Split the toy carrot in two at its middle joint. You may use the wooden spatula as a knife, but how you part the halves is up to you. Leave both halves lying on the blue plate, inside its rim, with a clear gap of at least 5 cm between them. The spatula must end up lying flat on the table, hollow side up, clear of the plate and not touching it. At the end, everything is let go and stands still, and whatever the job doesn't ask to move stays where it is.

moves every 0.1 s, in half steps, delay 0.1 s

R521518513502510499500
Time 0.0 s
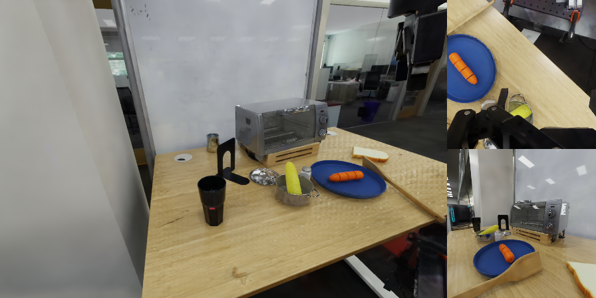C525 R583514334520598498448509415088e667447267

R540536526505520498500
R559552540510530498500
R551542537510524498500
R557544536511526500500
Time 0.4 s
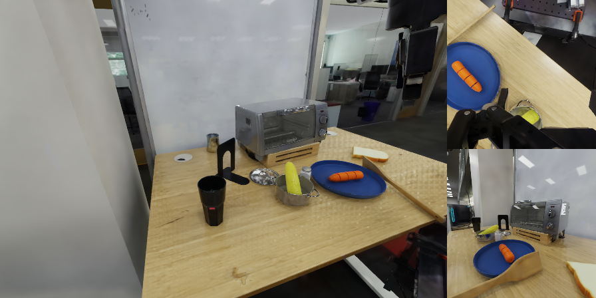C525 R588520338522597496440511421088e667447266

R563544538513530501500
R571550543515534500500
R577554545517536499500
R579556546516536497500
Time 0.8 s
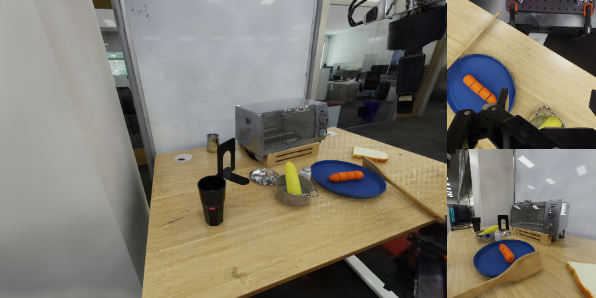C525 R596527344523597497429514431088e667448264

R577556545516536497500
R577556545516536497500
R577556545516538497500
R574556544516538497500
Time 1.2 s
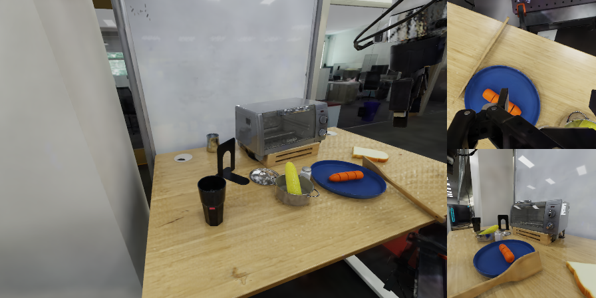C525 R606536350524597498418519446088e666448261

R574556544516536497500
R574556544516536497500
R575556546516536497500
R575560546514536496500
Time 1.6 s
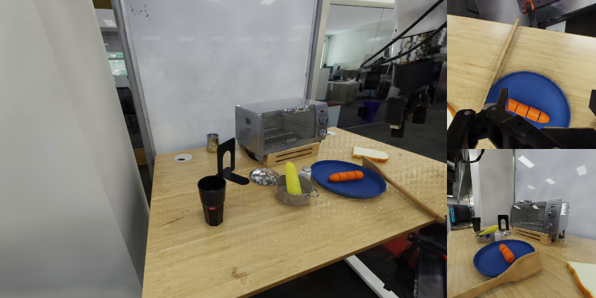C525 R616545356525597500410523463088e664448260

R573562547514536496500
R571564547511536495500
R553548536509526496500
R552550534509524496500
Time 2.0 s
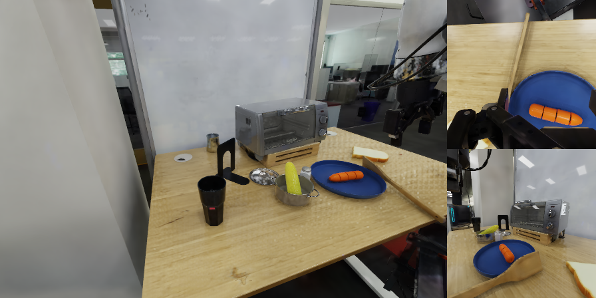C525 R626554362526597500405526480088e660447261

R553556536509524496500
R558560538509526496500
R550552530507522497500
R541552524505516496486
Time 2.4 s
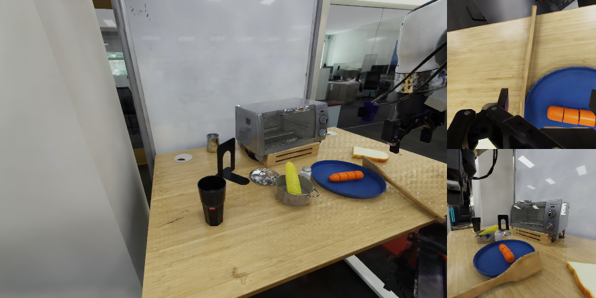C525 R633562366527596500404527491088e657445266

R531548517505510496486
R526544515503506497489
R523540512
R522534510
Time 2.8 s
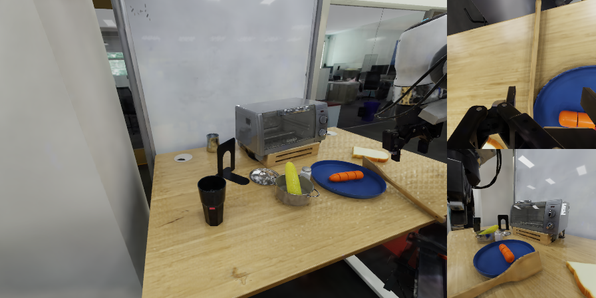C525 R636568367528596500404528495074e654444271

R520528511
R519522509504504498500
R517520510504504498500
R517520510
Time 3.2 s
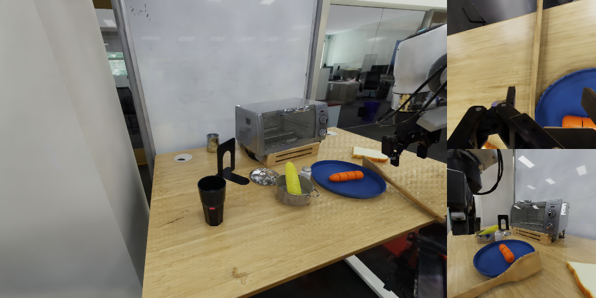C525 R637572367528596499404527496075e653443274

R519520509
R517516508
R514510507
R511504506
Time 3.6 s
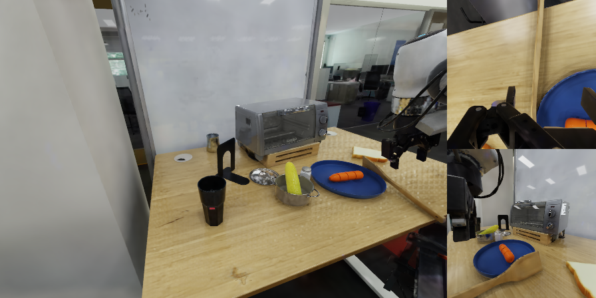C525 R638574368528596499404527496075e652443275

R511502506
R511500506
R509502505
R505502502
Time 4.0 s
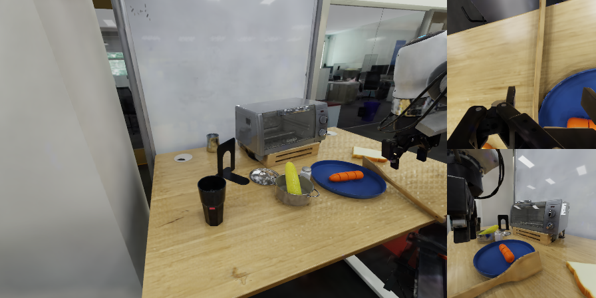C525 R639574368528596500404528497075e652443276

hold
hold
hold
hold
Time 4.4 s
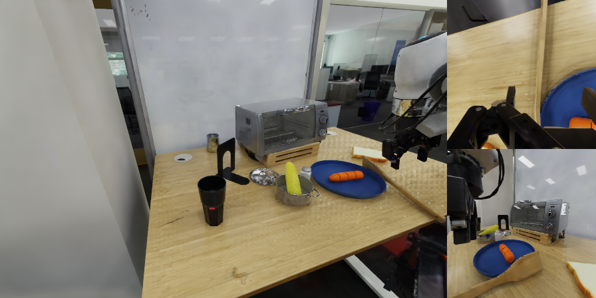C525 R639575368528596500404528497075e652443276

R507528501500502500481
R515558500500502500481
R516564497500502500484
R520576496497502499479
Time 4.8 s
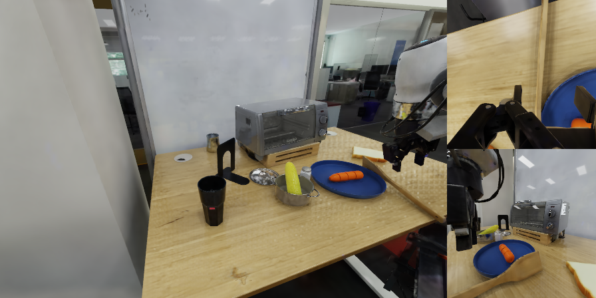C525 R641580368528596502404528498056e651443280

R517576499497504499485
R515568500498504501485
R513562501498502501486
R512552503500502500495
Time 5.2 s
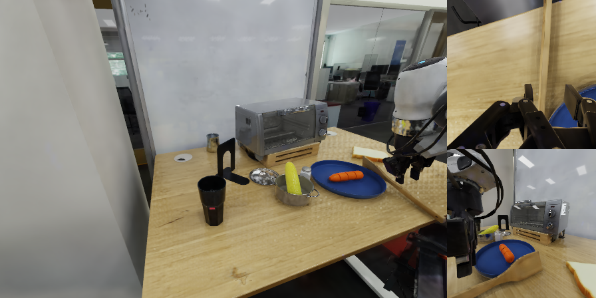C525 R643590368528596501404528499040e648442289

R511542504
R508530503
R508524503
R507520506
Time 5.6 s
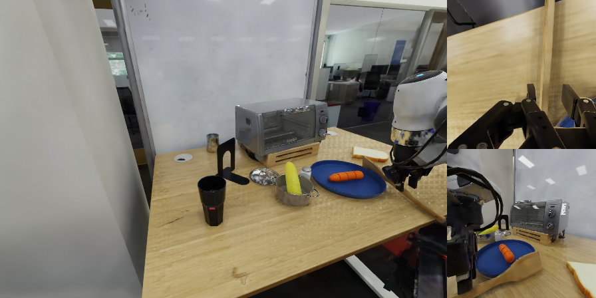C525 R644596367528596501404528499035e646443296

R507518506
R508518508
R508518508
R508516508
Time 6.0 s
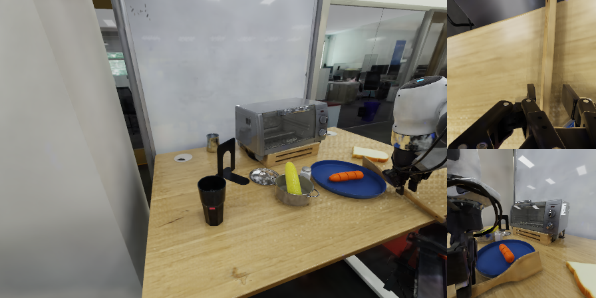C525 R645598367528596501404528499035e646443299

R507510510499500498464
R505506511499500498464
R503500512499500498467
R502498514500500500477
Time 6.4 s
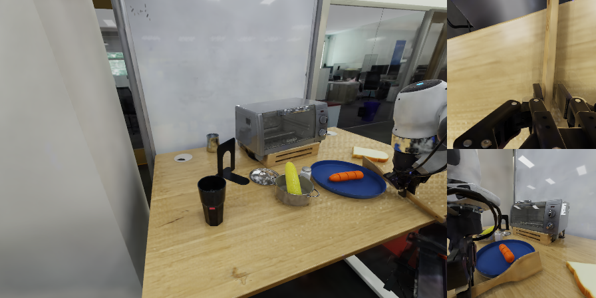C525 R645600367528596500404528499012e646444301

R501498513502500499488
R503498512500500500491
R502498510499500498491
R503500507499500498491
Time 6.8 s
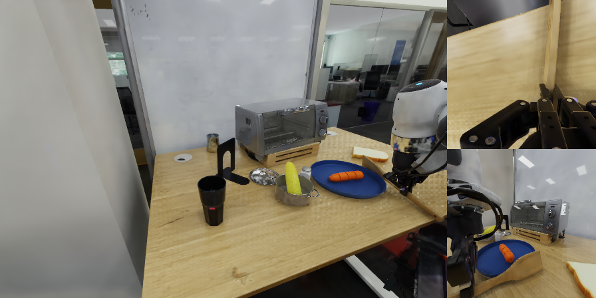C525 R646600368528596500404528499009e646444301

R502500504
hold
hold
hold
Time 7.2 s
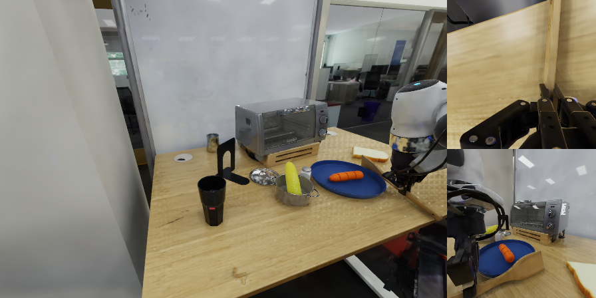C525 R646600368528596500404528499008e646444302

hold
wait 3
R522484510501496493491
R543470523501490487491
R562466536503482477491
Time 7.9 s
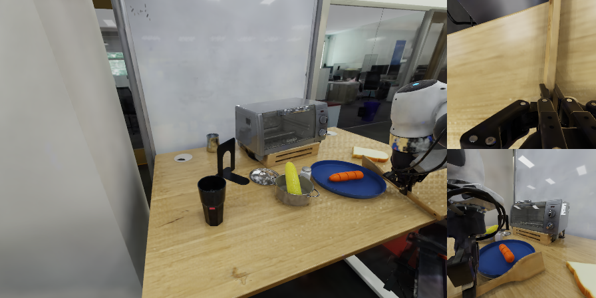C525 R648599369531595500405531498008e646444302

R571464543506478469491
R570472541507474466491
R563480538508474464491
R555492535508474464491
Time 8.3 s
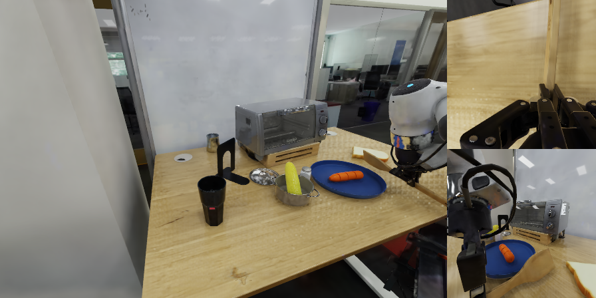C525 R659595375547588507413547486008e646444303

R550500535507474462491
R546508535505474463491
R539514533504476465491
R525514526504482474491
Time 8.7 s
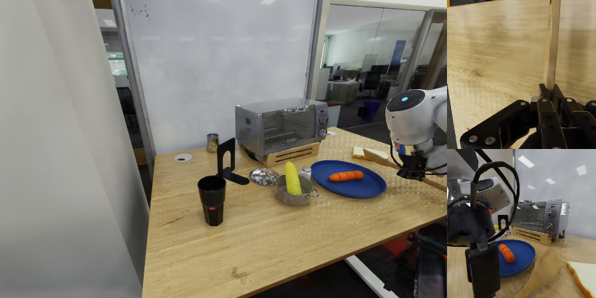C525 R668593380562576517427565477008e645445307

R517518523502484479492
R513516519504486483491
R512516517503488486491
R505514511504490489491
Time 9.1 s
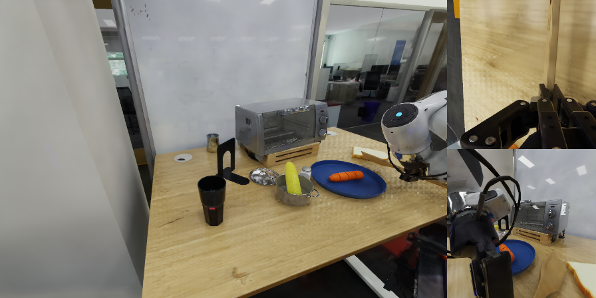C525 R672595383569569523437572472008e644447313

R501516508503492492491
R499518507501494493491
R501520506502494495491
R501522506502494495491
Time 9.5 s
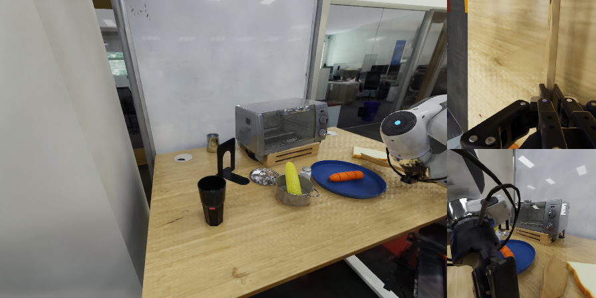C525 R674596384571566525441575470008e643449316

R497520503503494497491
R496516500501496497515
R493512499502498499515
R490508498501500502515
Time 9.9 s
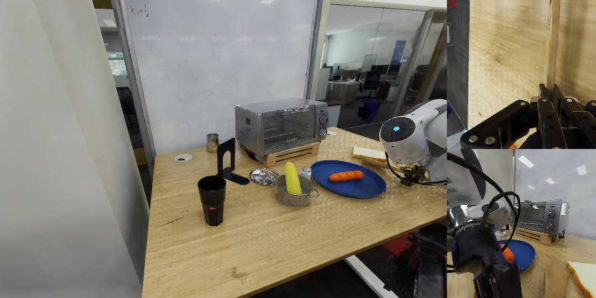C525 R675598385572564527443577470017e642450319

R490506498501498502506
R489506496
R491506495
R493506494
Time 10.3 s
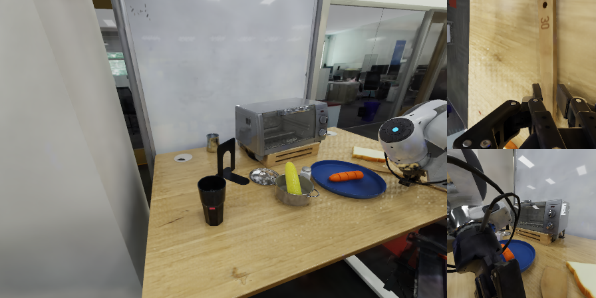C525 R674598386572564527443577470024e642450320

R498504495
R499502494
R500502496
R500500496
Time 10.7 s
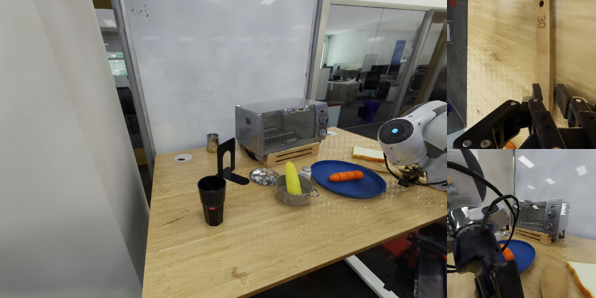C525 R674599385572564527444577469024e642450320

hold
hold
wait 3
R487486495505514507500
R473474488510528513500
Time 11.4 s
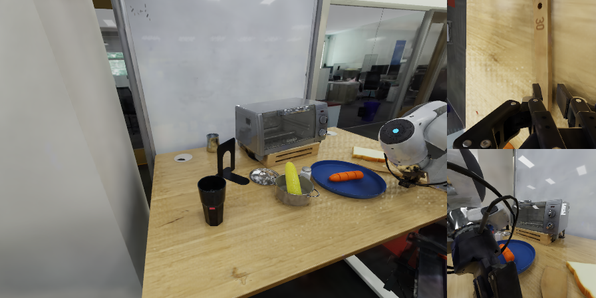C525 R674599385571565527442576470024e642450319

R460462485513542520508
R451452487514546522508
R447448495515548524511
R448446497515548524505
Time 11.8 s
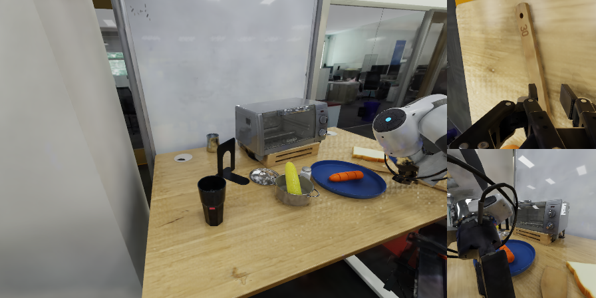C525 R668595382569570516430571490032e642448314

R451446502512548523511
R452448506512546523506
R453448507511546521511
R455448507510546522505
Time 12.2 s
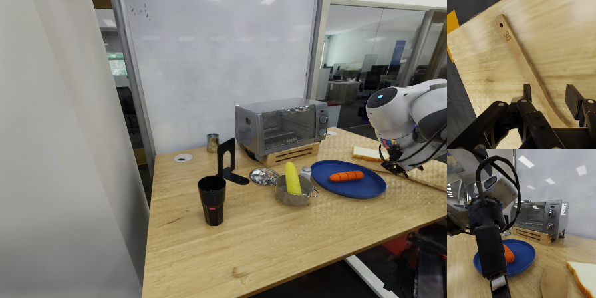C525 R661589384562578507422561514043e643446308

R454448505510548522511
R451448504509548520507
R450450505509548520510
R445454504509548520500
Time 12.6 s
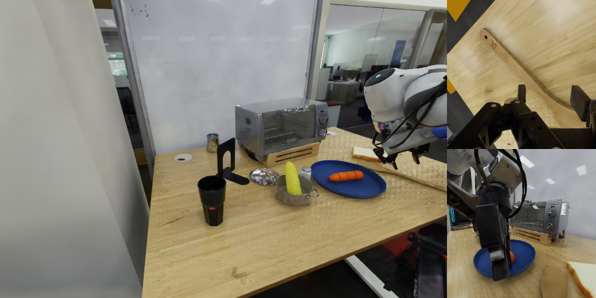C525 R655583385552585500421549537055e644444303

R441460504510548522507
R438464503510550522500
R436468504510550522505
R434472503508550523500
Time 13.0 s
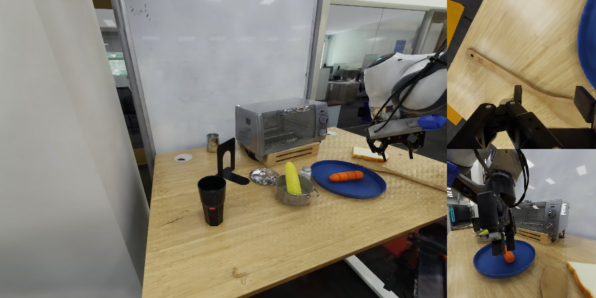C525 R647578388541591496427535559062e644444300

R432476504508550523500
R432480504508550523500
R430484505508550523500
R426486506509550525500
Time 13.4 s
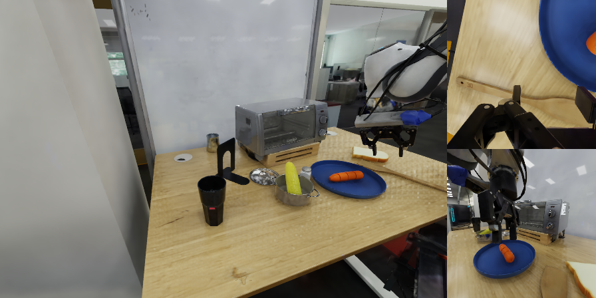C525 R639576389529596493441523577064e644444299

R423490510509550526500
R422492512512550527500
R426494511511546526500
R434494509510542522500
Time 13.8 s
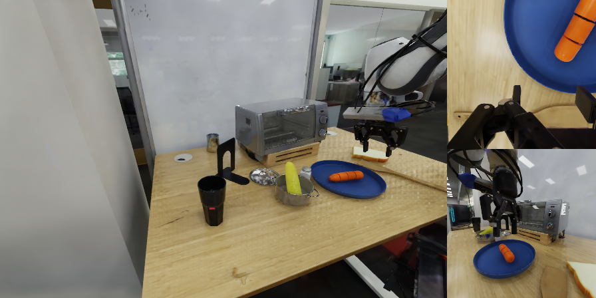C525 R630575392516599495459511591064e644444299

R441496504506536519500
R454496499505524515500
R459498496502520514500
R463498495501518513500
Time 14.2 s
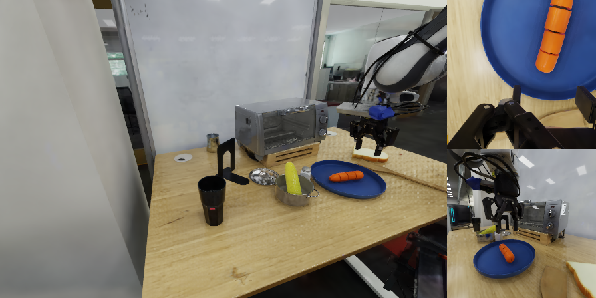C525 R625575394509600498472505596064e644444299

R463500495501518513500
R463500495503518512500
R460500494503518512500
R462500493503518512500
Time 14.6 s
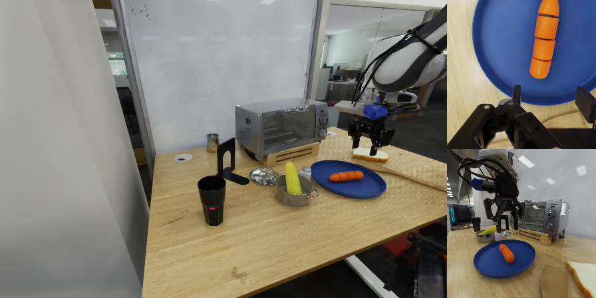C525 R622575395505600500480501598064e644444299

R467498490500514511500
R474498490500508509500
R480498489499504507500
R482498488499504507500
